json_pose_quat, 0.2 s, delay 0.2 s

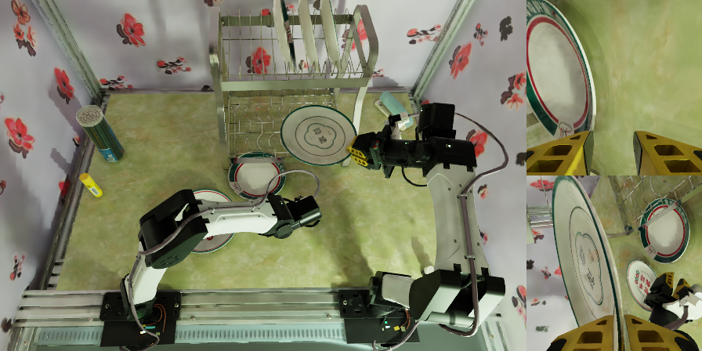R 283 -211 299, 43 75 -49, -26 -42 -87, 5. L 254 -27 47, 61 13 -78, -74 -24 -62, 29. Camera -171 0 951, 51 -1 -86, -1 -100 1
{"right": {"position": [0.283, -0.211, 0.299], "rotation": [0.487, -0.833, 0.228, -0.127], "gripper": 0.005}, "left": {"position": [0.254, -0.027, 0.047], "rotation": [0.248, -0.757, 0.563, -0.221], "gripper": 0.029}}

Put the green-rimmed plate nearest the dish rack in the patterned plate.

{"right": {"position": [0.283, -0.211, 0.300], "rotation": [0.488, -0.833, 0.228, -0.128], "gripper": 0.000}, "left": {"position": [0.268, -0.019, 0.053], "rotation": [0.322, -0.728, 0.556, -0.240], "gripper": 0.030}}
